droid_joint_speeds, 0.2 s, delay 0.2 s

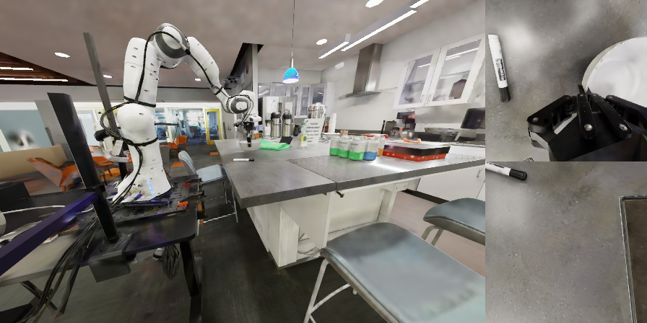R joints 13 15 5 -120 11 141 32, 571 211 80, 6 17 -98, 39 90 18, 5. Camera 248 -709 229, 27 93 -27, 96 -29 -4

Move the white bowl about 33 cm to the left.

[0.00, 0.04, 0.01, -0.01, 0.02, 0.05, -0.01, 1.00]
